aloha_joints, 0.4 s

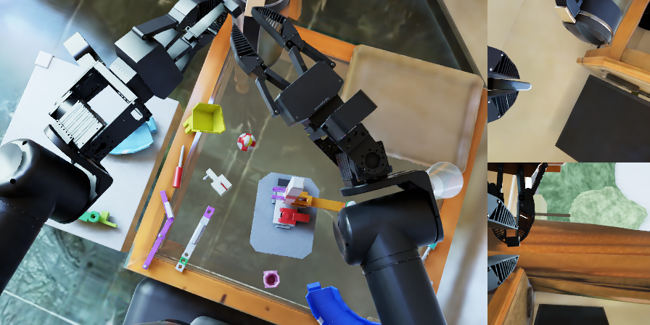R joints -11 -11 36 -83 -14 -18 27, 464 106 440, 51 85 15, 86 -52 4, 29. L joints 15 21 -3 -110 131 17 5, 484 159 430, 89 -45 1, 17 36 92, 13. Camera 172 16 1086, 18 6 -98, 31 -95 0
[0.264, 0.361, -0.057, -1.918, 2.294, 0.299, 0.084, 0.14, -0.188, -0.190, 0.625, -1.441, -0.243, -0.309, 0.465, 0.31]

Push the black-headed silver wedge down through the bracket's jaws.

[0.264, 0.361, -0.057, -1.918, 2.294, 0.299, 0.084, 0.00, -0.243, -0.208, 0.685, -1.406, -0.266, -0.315, 0.429, 0.30]
